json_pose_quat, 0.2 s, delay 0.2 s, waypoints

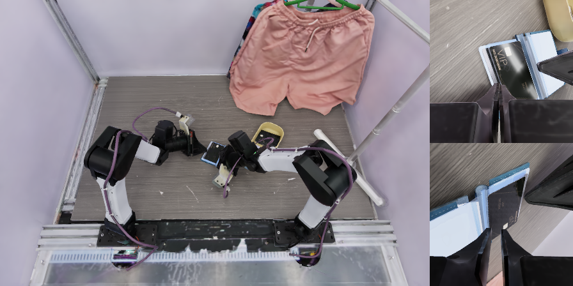R 296 -29 32, 27 61 -75, 31 69 66, 13. L 333 43 23, 37 -84 -40, -61 -54 58, 0. Camera -175 -11 949, 50 1 -87, -1 -100 -2
{"right": {"position": [0.296, -0.029, 0.032], "rotation": [0.072, 0.194, 0.915, 0.346], "gripper": 0.013}, "left": {"position": [0.333, 0.043, 0.023], "rotation": [0.438, 0.813, -0.194, 0.331], "gripper": 0.000}}

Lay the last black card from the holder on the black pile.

{"right": {"position": [0.297, -0.028, 0.029], "rotation": [0.068, 0.194, 0.917, 0.343], "gripper": 0.014}, "left": {"position": [0.329, 0.047, 0.014], "rotation": [0.427, 0.825, -0.184, 0.322]}}
